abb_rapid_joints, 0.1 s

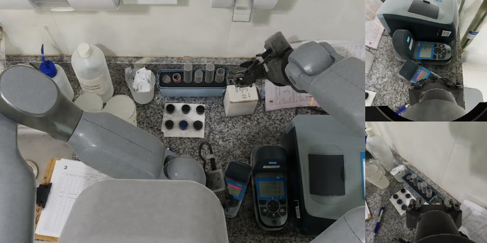R joints 76 49 -134 97 108 -16 -19, 584 -201 165, 41 42 -81, 71 -70 0, 54. L joints 142 87 -89 -112 -112 26 -26, 267 -201 45, 8 -49 -87, -99 -17 0, 0. Camera -6 -72 1183, 40 1 -92, 2 -100 0
T_ROB_R: MoveAbsJ [76.2,48.8,-134.0,96.8,108.0,-16.1,-19.5], vmax, fine, tool0;
T_ROB_R: g_MoveTo 54.3;
T_ROB_L: MoveAbsJ [141.9,87.3,-88.7,-111.7,-111.5,26.4,-26.2], vmax, fine, tool0;
T_ROB_L: g_MoveTo 0.0;

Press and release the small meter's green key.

T_ROB_R: g_MoveTo 55.5;
T_ROB_L: MoveAbsJ [143.5,87.0,-88.9,-111.2,-110.6,26.7,-26.7], vmax, fine, tool0;
